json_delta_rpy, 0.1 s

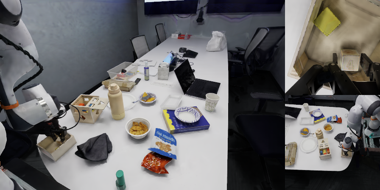R 310 265 35, 0 0 -100, -32 95 0, 43. Camera 27 -412 649, 76 37 -53, 41 -91 -4

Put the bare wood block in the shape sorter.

{"arm": {"position": {"x": 0.0, "y": 0.0, "z": 0.4}, "grip": 0.04}}
